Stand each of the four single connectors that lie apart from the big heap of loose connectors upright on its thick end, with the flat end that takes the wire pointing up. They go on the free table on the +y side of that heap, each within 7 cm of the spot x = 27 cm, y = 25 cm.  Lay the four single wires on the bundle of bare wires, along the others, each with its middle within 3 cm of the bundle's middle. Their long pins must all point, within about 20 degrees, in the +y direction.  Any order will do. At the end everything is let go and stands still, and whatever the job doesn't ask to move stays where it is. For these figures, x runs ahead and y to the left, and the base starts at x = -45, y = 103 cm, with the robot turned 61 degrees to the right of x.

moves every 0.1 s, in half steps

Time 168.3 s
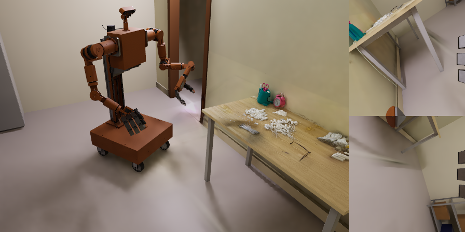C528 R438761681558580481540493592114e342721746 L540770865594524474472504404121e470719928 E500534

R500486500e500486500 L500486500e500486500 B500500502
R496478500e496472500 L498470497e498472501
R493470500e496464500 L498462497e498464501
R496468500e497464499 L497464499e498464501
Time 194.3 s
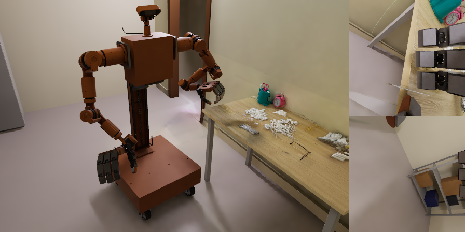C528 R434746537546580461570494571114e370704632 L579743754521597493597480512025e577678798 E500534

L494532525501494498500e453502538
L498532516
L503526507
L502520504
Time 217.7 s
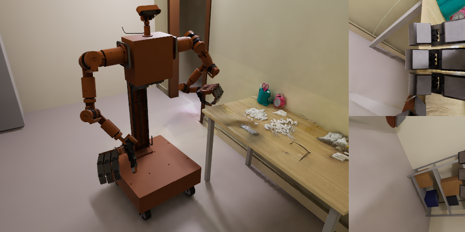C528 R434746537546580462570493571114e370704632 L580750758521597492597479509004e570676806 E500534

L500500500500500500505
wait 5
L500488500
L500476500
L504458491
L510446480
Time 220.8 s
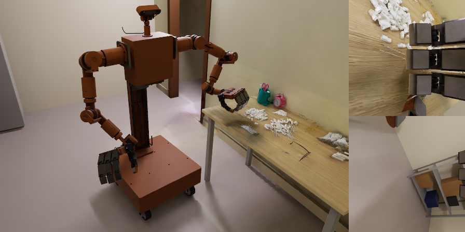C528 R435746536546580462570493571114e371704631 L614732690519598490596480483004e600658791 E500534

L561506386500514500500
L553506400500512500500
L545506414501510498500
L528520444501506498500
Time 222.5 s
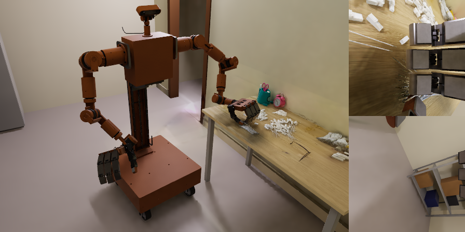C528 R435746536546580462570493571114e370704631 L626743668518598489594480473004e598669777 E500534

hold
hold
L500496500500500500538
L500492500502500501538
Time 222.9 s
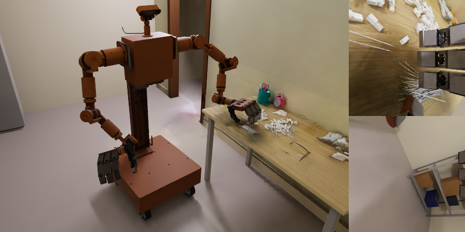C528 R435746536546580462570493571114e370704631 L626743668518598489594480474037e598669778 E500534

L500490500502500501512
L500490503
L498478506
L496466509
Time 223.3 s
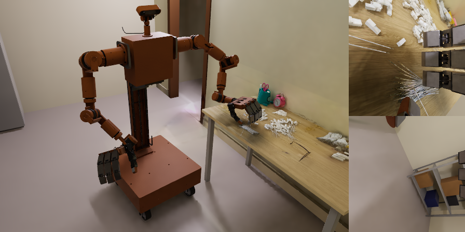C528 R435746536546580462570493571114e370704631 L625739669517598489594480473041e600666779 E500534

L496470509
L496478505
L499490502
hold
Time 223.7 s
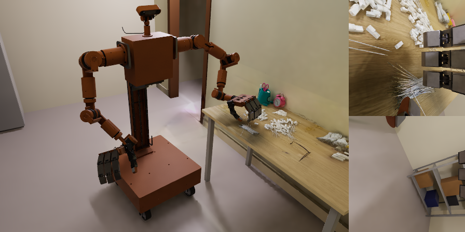C528 R435746536546580462570493571114e370704631 L624736670517598489594481473041e601663781 E500534

hold
hold
L493494510501498506529
L486490519502498511529
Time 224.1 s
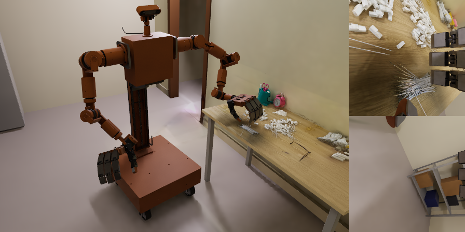C528 R435746536546580462570493571114e370704632 L624735671514598490595483474066e602660783 E500534

L472480542502496524508
L457472560506492536500
L448468579510488544500
L443466587509488549500
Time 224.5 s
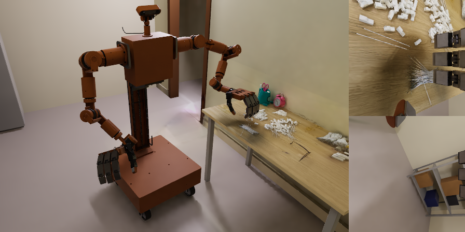C528 R434746537546580462570493571114e370704632 L614728683488599493597511479069e605647791 E500534

L450474580508490543500
L459482567509492536500
L476508540505494521500
L490530520503496510500
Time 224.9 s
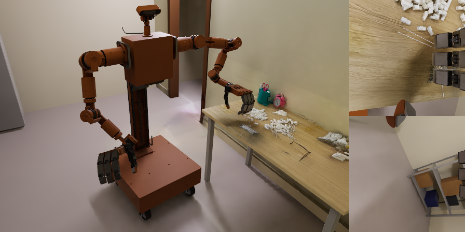C528 R435746536546580462570493571114e370704632 L607727694467594496594532485069e606635796 E500534

L495532506
L499524502
L500512500e505506486
Le507498487
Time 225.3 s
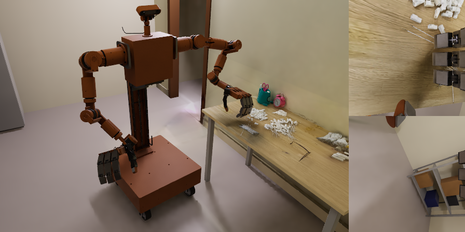C528 R435746536546580462570493571114e370704631 L605733696465594498593534486069e606638795 E500534

L501496496
hold
hold
hold
L500514500
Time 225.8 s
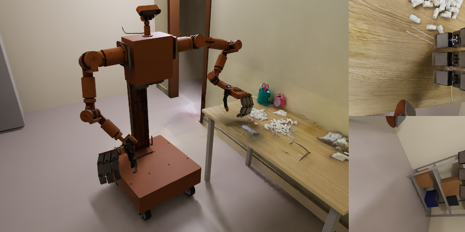C528 R435746536546580462570493571114e370704631 L606732696465594497593534486069e606639794 E500534

L500528500
L498532499
L497532500
L497526500
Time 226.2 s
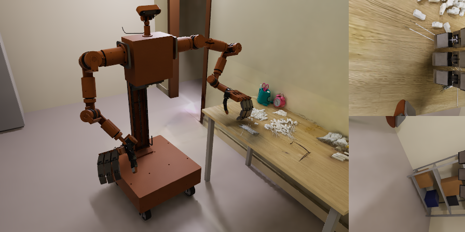C528 R435746536546580462570493571114e370704631 L606738695465594497593534486069e606643793 E500534

L497520500
L489512505
L479504509
L464502516
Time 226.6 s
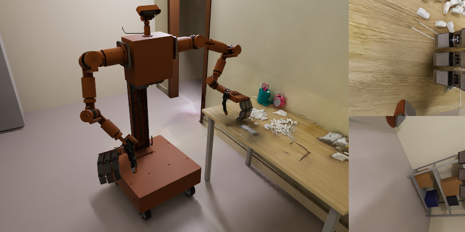C528 R435746536546580462570493571114e370704631 L604740697467594497594532486069e605646792 E500534

L455504522
L464502516e501508491
L475500511e504504488
L486488505
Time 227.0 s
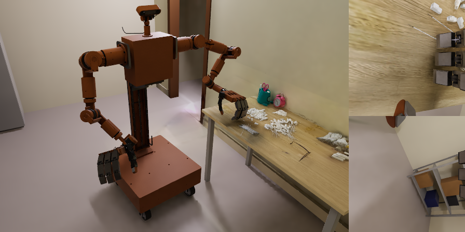C528 R435746536546580462570493571114e370704631 L597740700466594497593533486069e605646792 E500534

L497476500
L502464497501496498500
L507456497502490497500
L517464490506468495500
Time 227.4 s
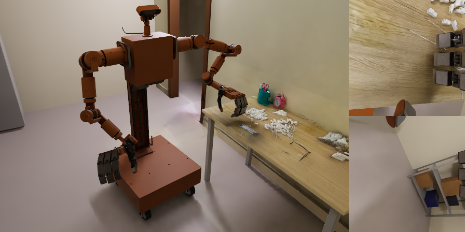C528 R435746536546580462570493571114e370704631 L598734700468595497595531493069e606645791 E500534

L529478484511448491500
L524484480510444493500e509572403
L524484480510448493500
L519492481506464495500
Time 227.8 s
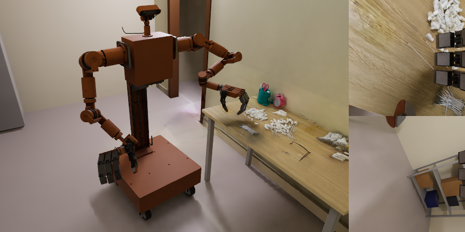C528 R435746536546580462570493571114e371704631 L604730697476597494592524531069e606657776 E500534

L509506487502476497500
L504514495501488498500e495520462
L501518498e502504474
L501510498
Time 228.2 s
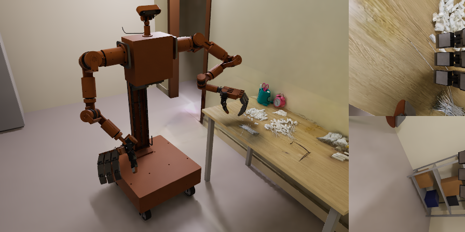C528 R435746536546580462570493571114e370704631 L604733696477597494589523539069e605662769 E500534

hold
hold
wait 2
L499514502
L497528500502502501500
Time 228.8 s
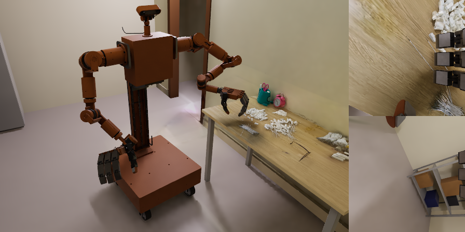C528 R435746536546580462570493571114e370704631 L605734695478597493589523538069e605663768 E500534

L498534499
L496538502
L496530502
L496522502e498506482
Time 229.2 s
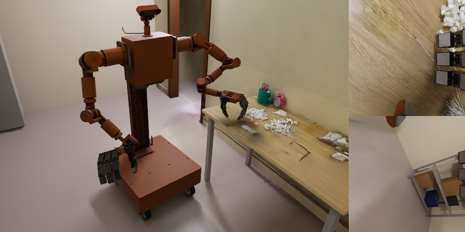C528 R435746536546580462570493571114e370704631 L604742695477597494590523538069e603666768 E500534

L490512510e502502484
L482504519
L462502542
L448502561
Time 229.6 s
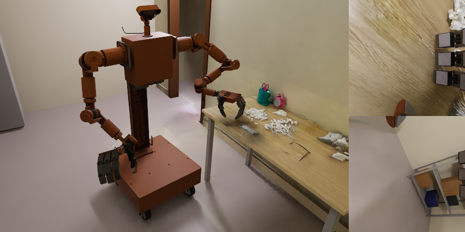C528 R435746536546580462570493571114e370704632 L599742701478597494590522538069e602668767 E500534

L437502573
L434502578
L431502578
L435500576
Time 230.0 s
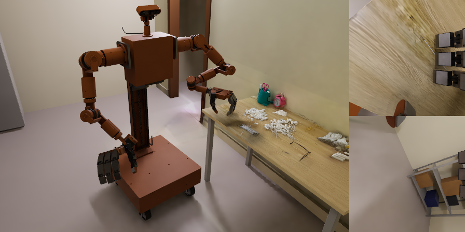C528 R434746537546580462570493571114e370704632 L586743717478597493590523538069e596674771 E500534

L431502578
L431502578
L432500577e448528561
L432500577e442522574
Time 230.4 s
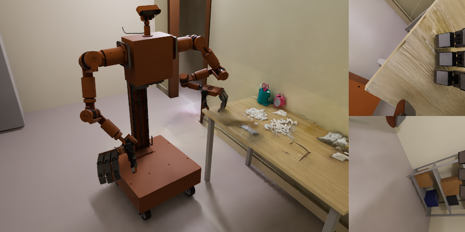C528 R434746537546580462570493571114e370704632 L571743732477597493590524537069e587680779 E500534

L442500567
L451500558
L466500537e466500547
L479500522e473492552
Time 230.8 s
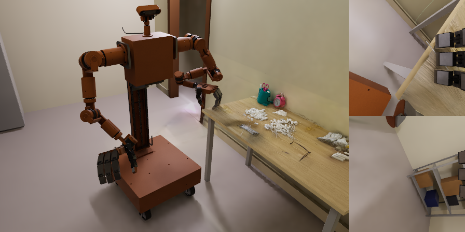C528 R434746537546580462570493571114e370704632 L563743742477597493590523538069e579682789 E500534

L491486513
L496474505
L515472503500508490500e503476534
L526476509498514482500e504468545
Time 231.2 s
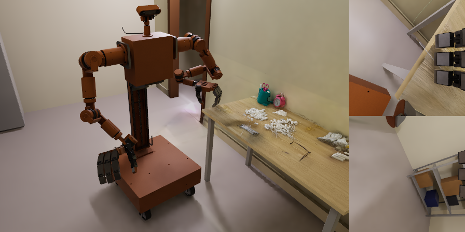C528 R434746537546580462570493571114e370704632 L564739744482598494592519535069e578679795 E500534

L549490521499526464500
L569502527498536452500
L567504524497534453500
L556506521498528462500e496478529
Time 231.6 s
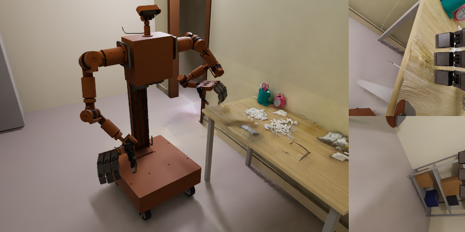C528 R434746537546580462570493571114e370704632 L576739749511599493599489513069e581674799 E500534

L537502514499520474500e491480533
L522502514502512484500
L509500504500504493500
hold
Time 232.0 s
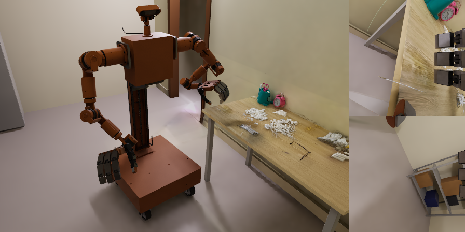C528 R434746537546580462570493571114e370704632 L581739751521597492598479505069e580672802 E500534

hold
hold
hold
L500508510500500500460
L500516517500500500460
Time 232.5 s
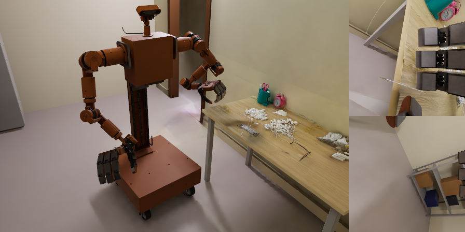C528 R434746537546580461570493571114e370704632 L581740752521597492598479505026e579672803 E500534

L500526527501498498500
L502532531500496500494e465508522
L504534525e465506522
L503534517
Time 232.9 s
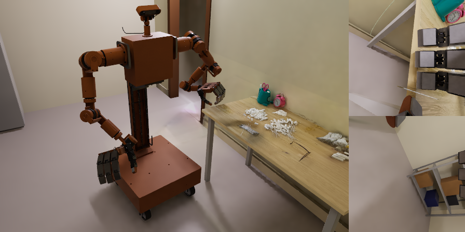C528 R434746537546580461570493571114e370704632 L581746757521597492598479507024e573674805 E500534

L503526507
L503520502
L502510501
L502502501e493496510
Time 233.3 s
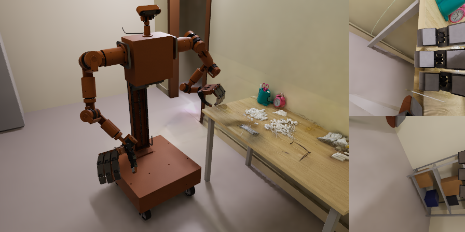C528 R434746537546580462570493571114e370704632 L582750757522597492597479507024e571676805 E500534

Le495494511
hold
hold
hold
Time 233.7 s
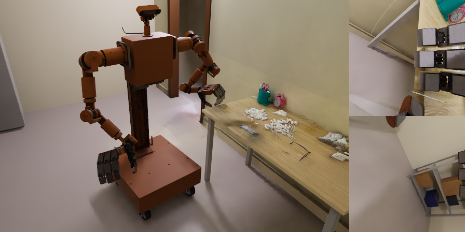C528 R434746537546580462570493571114e370704632 L582750757522597492598479507024e570676806 E500534

L500500500500498500484
L500500500500498500484
L500500500500500500506
hold
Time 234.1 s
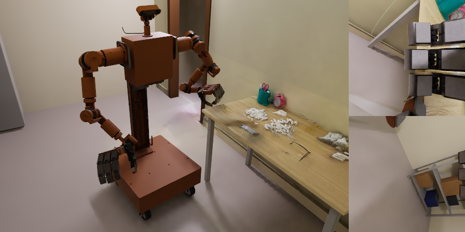C528 R434746537546580462570493571114e370704632 L582750757522597492597479507002e570676806 E500534

L500500500500500500506
L500500500500500500505
L500500500500500500505
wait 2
L500500500500500500505
L500488500500500500505
L500476500
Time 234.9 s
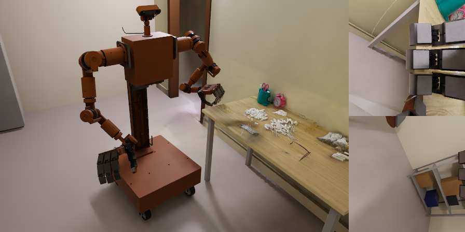C528 R434746537546580462570493571114e370704632 L582749757522597493597479507004e571675806 E500534

L504460488
L508446479
L513448468e533460512
L517456463e529464511
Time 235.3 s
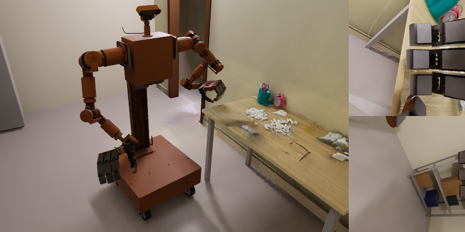C528 R434746536546580462570493571114e370704632 L584739752522597492597479508004e577669808 E500534

L511472474
L507482483
L503492492
hold
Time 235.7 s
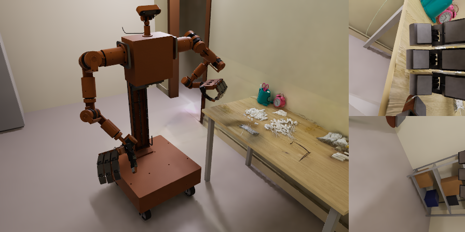C528 R434746537546580462570493571114e370704632 L585736750521597493598479508004e580666808 E500534

hold
hold
hold
hold
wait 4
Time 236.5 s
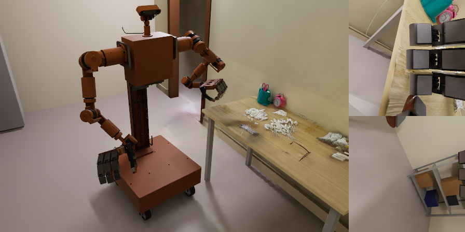C528 R434746537546580462570493571114e370704632 L585736750521597493598479508004e580666808 E500534

hold
hold
hold
hold
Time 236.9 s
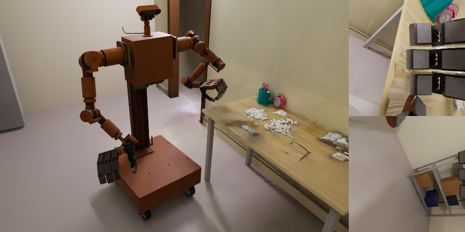C528 R434746537546580462570493571114e370704632 L585736750521597493598479508004e580666808 E500534

L507498487501502498500
L511496474
L525494444502506501500
L537492421502512501500
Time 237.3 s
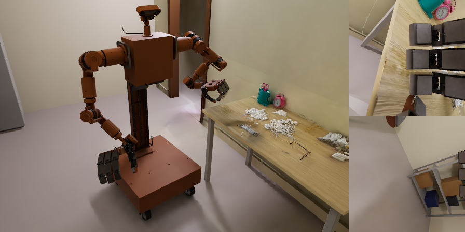C528 R435746536546580462570493571114e370704631 L588735742521598493598479504004e584664806 E500534

L549486402500514500500
L553486390500514500500
L556488385501514498500
L555490387501514498500
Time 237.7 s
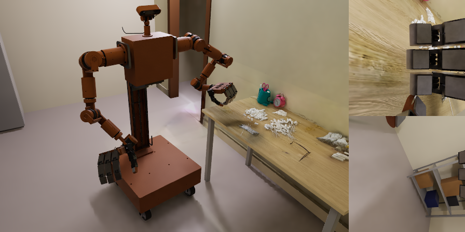C528 R435746536546580462570493571114e371704631 L599733720520598492598479493005e593660801 E500534

L556492385500516500500
L552496387502516501500
L556498385501514498500
L556502385501514498500
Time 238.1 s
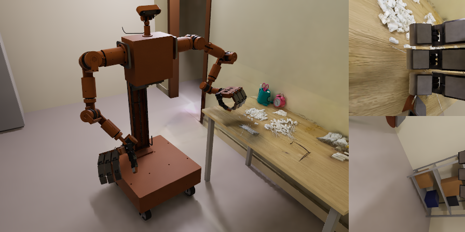C528 R435746536546580462570493571114e371704631 L610732695519598490596479482005e599658794 E500534

L558504386501514498500
L555504387500514500500
L546506402500512500500
L541506413501512498500
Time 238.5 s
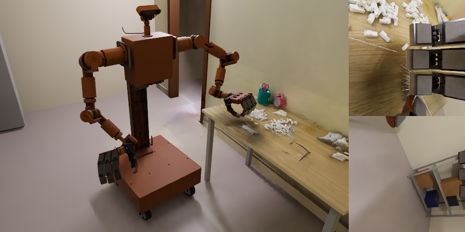C528 R435746536546580462570493571114e370704631 L621734674518598489594480473005e601661785 E500534

L526522444501508498500
L513536472
L504532488
L500526497
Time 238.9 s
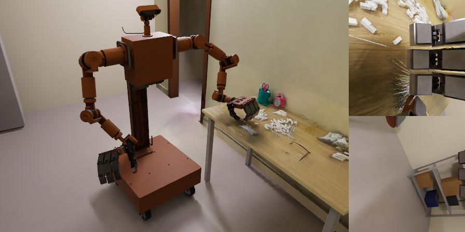C528 R435746536546580462570493571114e370704631 L624739667519598489593479470005e600666779 E500534

L500512500
hold
hold
hold
L500508500
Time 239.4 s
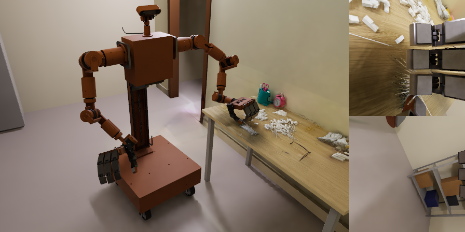C528 R435746536546580462570493571114e370704631 L624741667519598489593479470005e599667779 E500534

L500512497499500502500
L500514497
L500512497500500503500
L501506498
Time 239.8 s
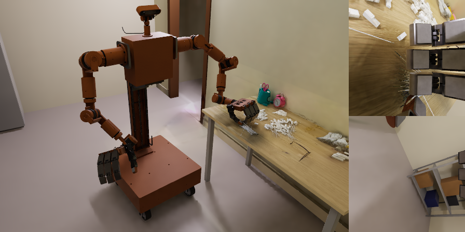C528 R435746536546580462570493571114e370704631 L624743667517598488593480470005e598669778 E500534

hold
hold
hold
hold
L500496500500500500537
